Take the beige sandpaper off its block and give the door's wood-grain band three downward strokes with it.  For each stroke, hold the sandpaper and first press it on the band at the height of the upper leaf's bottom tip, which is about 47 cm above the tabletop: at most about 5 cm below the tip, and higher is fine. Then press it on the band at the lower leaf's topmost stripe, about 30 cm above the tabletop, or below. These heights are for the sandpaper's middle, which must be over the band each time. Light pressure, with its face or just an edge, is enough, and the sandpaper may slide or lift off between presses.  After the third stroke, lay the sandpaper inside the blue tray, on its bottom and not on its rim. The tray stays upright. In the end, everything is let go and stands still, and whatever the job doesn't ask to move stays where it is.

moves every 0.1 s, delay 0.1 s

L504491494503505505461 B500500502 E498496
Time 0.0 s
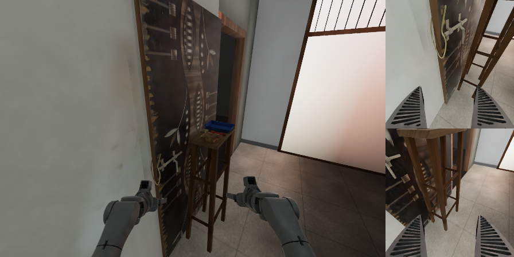C522 R570664414497564577600503501119e560607268 L454670411500566575600498502119e443607264 E500521

L508483488506511509461
L507481484508513512479
L504482483508513513500
L507481482507513512500
L507481482507513512500
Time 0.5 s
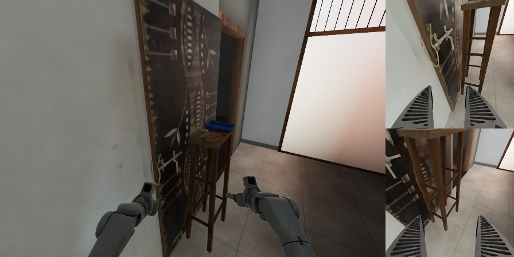C522 R570664414497564577600503501119e560607268 L458660405505557582597518482079e434606254 E500521

L508480483508513512500
L508481483508513512500
L509481483507514512500
L509481482507514512500
L509480483508514513500
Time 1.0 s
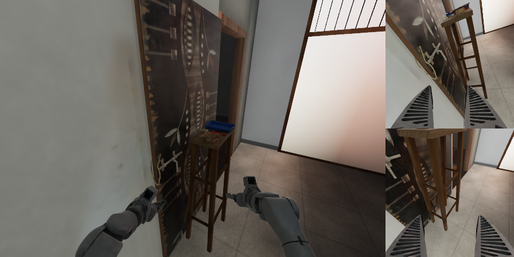C522 R570664414497564577600503501119e560607268 L462649398514547587585540465079e421601245 E500521

L511481482508514512500
L511481482507514512500
L510481482507513512500
L510480483508513512500
L511481482508514512500
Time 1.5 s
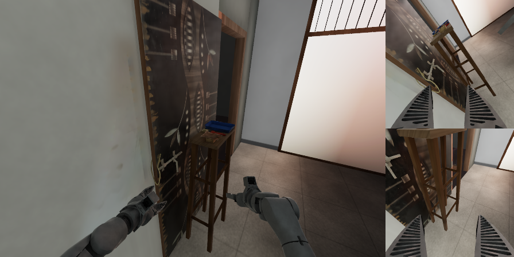C522 R570664414497564577600503501119e560607267 L467639390525539589565561455079e409592239 E500521

L511481482507514512500
L512481482507514512500
L512481482507514512500
L512482481507514513500
L512482481507514513500
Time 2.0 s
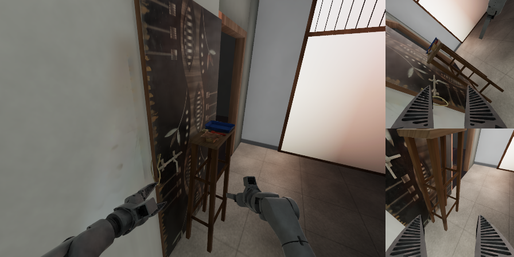C522 R569664414497564577600503501119e560607267 L472628383537534586539579452079e398580236 E500521

L513482481507514512500
L513483480507514512500
L513483480507514512500
L514483480507514512500
L514483480507515512500
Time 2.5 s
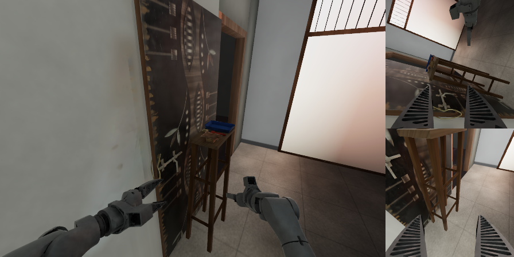C522 R569664414497564577600503501119e560607268 L477617375549532581510590458079e391566235 E500521

L514483480507515511500
L513484479506514511500
L513485479506514512500
L514485479506514512500
L510493486503509507500
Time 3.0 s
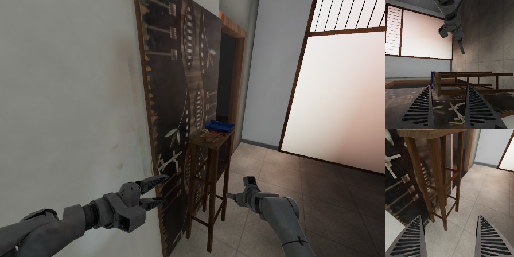C522 R569664414497564577600503501119e560607268 L482607367561533572482594471079e387555235 E500521

L506501492501503502500
L502502497
L501501498
hold
hold
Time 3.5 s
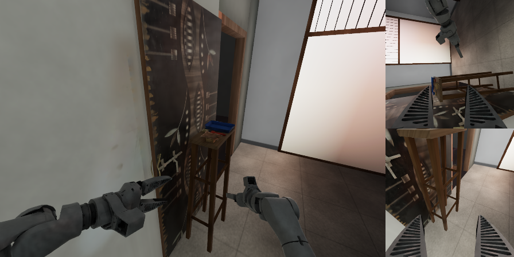C522 R569664414497564577600503501119e560607268 L484607365562534571480594473079e387553235 E500521

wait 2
B504497501
B508494502
B512491503
B515488504
B517487504
B518486504
B518486504
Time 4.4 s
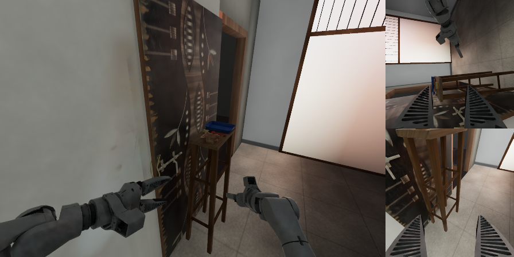C522 R559663411498564577600503501119e549606264 L473606362562534570480594473079e375553232 E500521

B518485504
B518485504
B517485504
B517485504
B517486504
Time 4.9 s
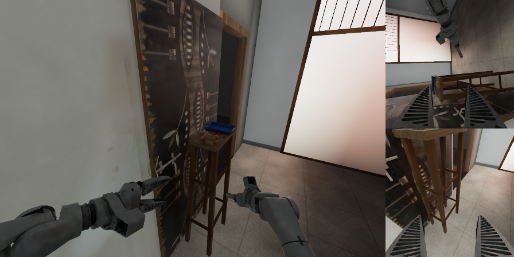C522 R565662410497564577600503502119e556606264 L480606361562534571480594473079e383552230 E500521

B517486504
B518486504
B518486504
B518485504
B518485504
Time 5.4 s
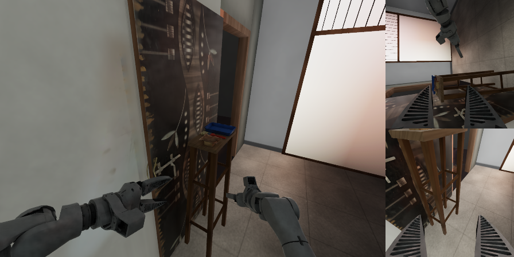C521 R564661414497564577600503502119e554605267 L478605365562534571480594473079e381551234 E500521

B517485504
B517485504
B517485504
B517486504
B518486504
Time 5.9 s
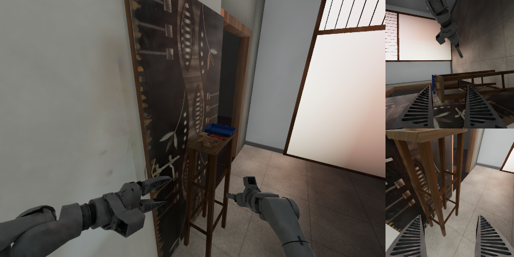C522 R559662414498564577600503501119e549605268 L473605366563534570480594473079e375552235 E500521

B518486504
B518486504
B518485504
B518485504
B517485504
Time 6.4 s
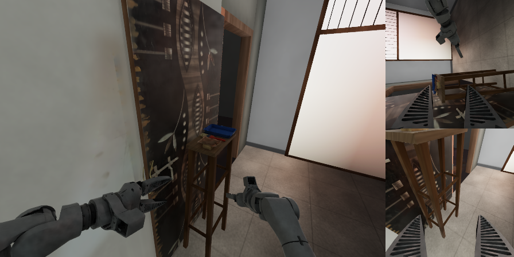C522 R567660410497564577600503501119e557603264 L481603362562534571480594473079e384550230 E500521

B517485504
B517485504
B517486504
B518486504
B518486503
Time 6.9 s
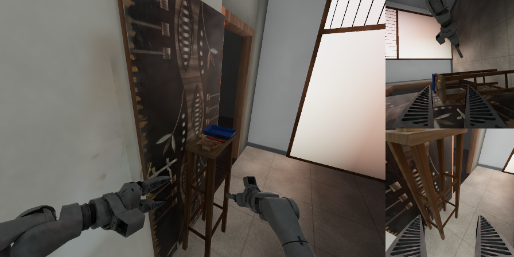C522 R565663414497564577600503501119e555607268 L479607365562534571480594473079e381553235 E500521

B518486504
B518485504
B517485504
B517485504
B517485504
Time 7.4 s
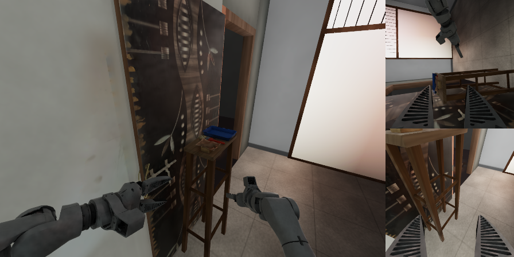C522 R563662414497564577600503502119e554606268 L478606365562534571480594473079e381552234 E500521

B517485504
B518486504
B518486504
B518486504
B517485504
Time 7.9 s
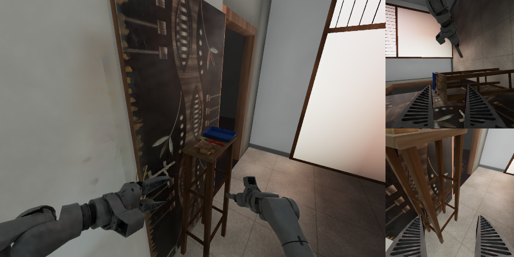C521 R565663418497564577600503501119e556606271 L480606369562534571480594473079e383553238 E500521

B517485504
B517485504
B517485504
B518486504
B518486504
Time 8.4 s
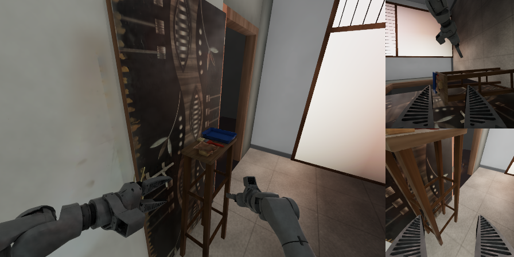C521 R562659415498564577600503500119e551603269 L476603367563534570480594473079e377549237 E500521

B518486503
B517485504
B517485504
B517485504
B517485504
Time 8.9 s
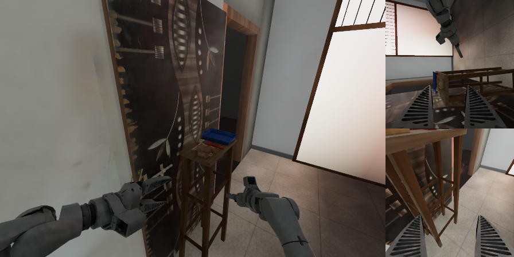C522 R565661413498564577600503501119e554605267 L479605365563534570480594473079e381551235 E500521

B517485504
B517486504
B518486504
B518486504
B518485504
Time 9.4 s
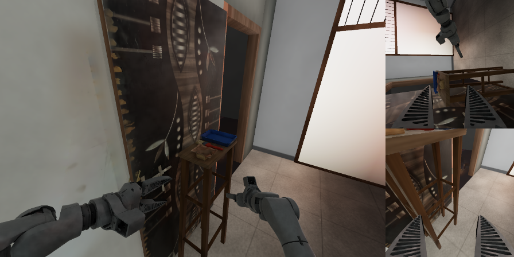C522 R565658414498564577600503501119e554602268 L479601366563534570480594473079e381548236 E500521

B518485504
B517485504
B517485504
B517485504
B517486504
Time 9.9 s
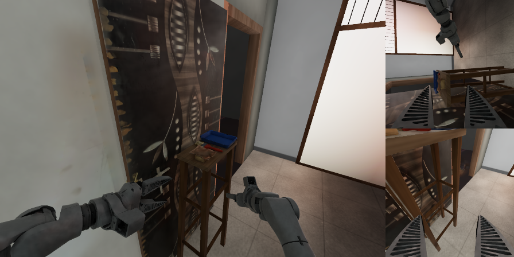C522 R566660416497564577600503502119e557603269 L480603366562534571480594473079e384550235 E500521

B517486504
B517486504
B517485504
B517485504
B518485504
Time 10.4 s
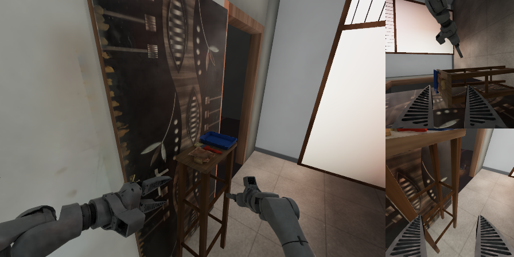C521 R563662416497564577600503501119e553605270 L477605368562534571480594473079e380552237 E500521

B518485504
B518485504
B517486504
B517486504
B517486504
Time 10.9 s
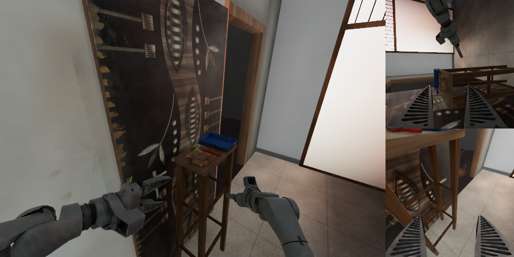C522 R567664413497564577600503502119e557607266 L481607364562534571480594473079e384554232 E500521

B517485504
B517485504
B517485504
B517485504
B517485503
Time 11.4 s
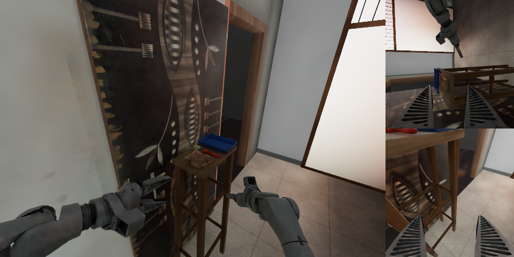C522 R564663414498564577600503500119e553606268 L478606367563534570480594473079e379553237 E500521

B518485504
B518485504
B518486504
B518486504
B517486504
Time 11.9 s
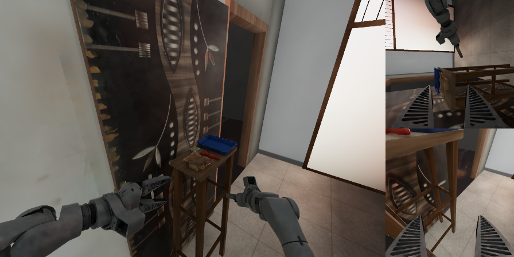C522 R564662413498564577600503501119e553605267 L478605365563534570480594473079e380552235 E500521

B517485504
B517485504
B517485504
B517485504
B517485504
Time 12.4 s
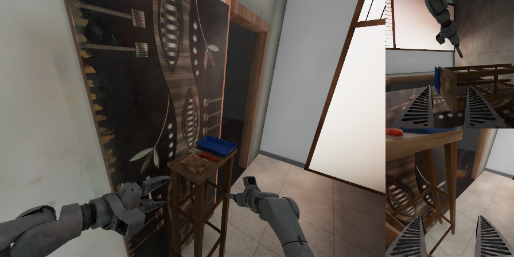C522 R563662413498564577600503501119e552606267 L476606365563534570480594473079e378552234 E500521

B517485504
B517486504
B517486504
B517486504
B517485504
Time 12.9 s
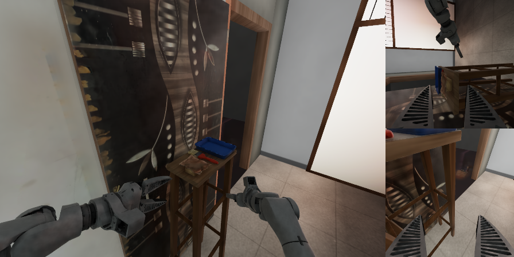C520 R566659419496564577600503503119e558602272 L481602369561534571480594472079e385549237 E500521

B517485504
B517485504
B518485504
B518485504
B518485503
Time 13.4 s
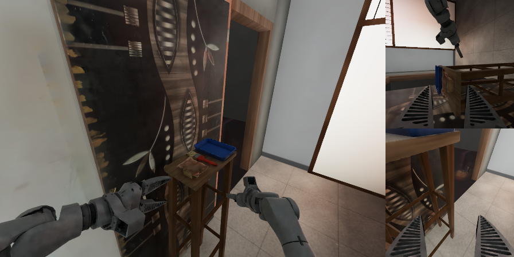C522 R564662416497564577600503502119e555606269 L479606367562534571480594473079e382552235 E500521

B517485504
B517485504
B517486504
B517486504
B517486504
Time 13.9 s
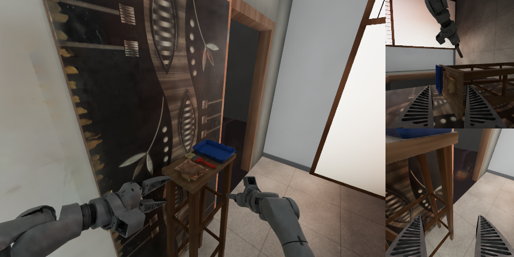C522 R559661416497564577600503502119e551605269 L474605366562534571480594473079e378551234 E500521

B517485504
B517485504
B517485504
B517485504
B517485504
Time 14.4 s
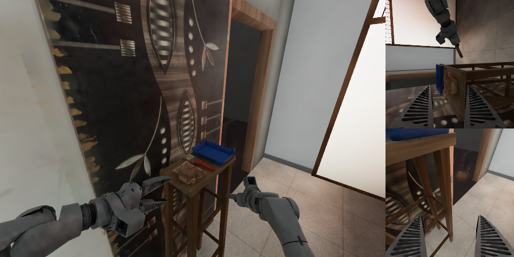C522 R562665413497564577600503501119e552609267 L477609364562534571480594473079e379555233 E500521

B517485504
B517485504
B517486504
B517486504
B517486504
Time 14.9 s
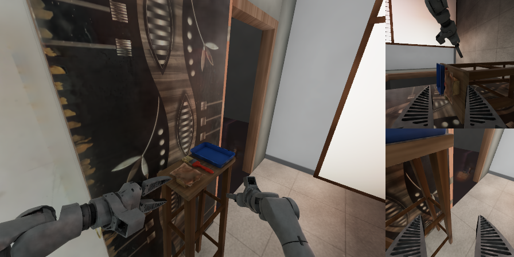C522 R563664415498564577600503501119e553607268 L477607366562534571480594473079e379554235 E500521

B513488502
B509491501
B506494501
B503496501
hold
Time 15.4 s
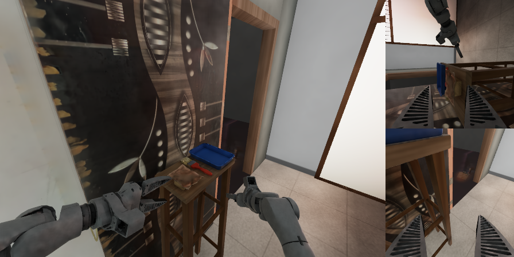C522 R565663415498564577600503500119e554607269 L479607368563534570480594473079e380554239 E500521

hold
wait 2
L507510509502501498471
L515520517505501495471
L507511520506500497487
L507506524508499497500
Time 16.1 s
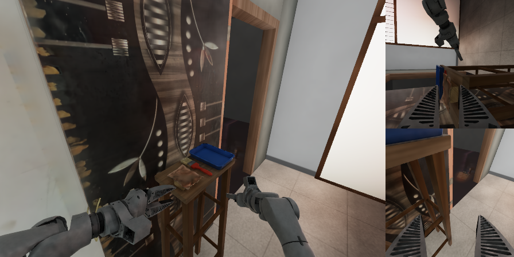C522 R565663415498564577600503500119e554607269 L484613370565528570484596476048e381558245 E500521

L513514524508500495500
L508505524507499497500
L509496526506499498500
L515501523503500498500
L514500524503500499500
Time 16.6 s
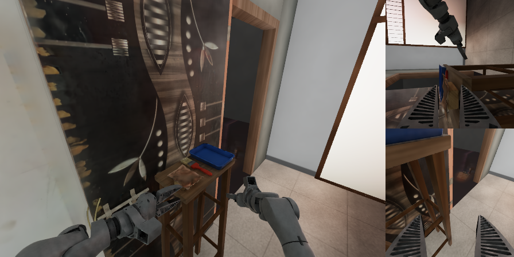C522 R565663415498564577600503500119e554607269 L490620378567520572490598483049e385569253 E500521

L508496516
L507496513
L508499511
L508498511
L507497509
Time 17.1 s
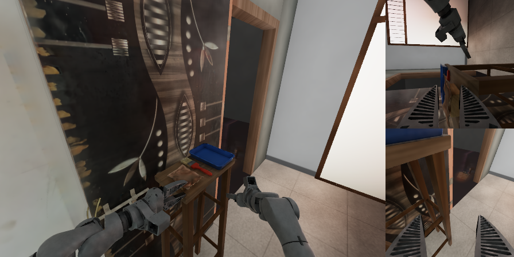C522 R565663415498564577600503500119e554607269 L495620385566518573490598485049e389575257 E500521

L506498508
L505499507
L504499506
L503499505
L503500504
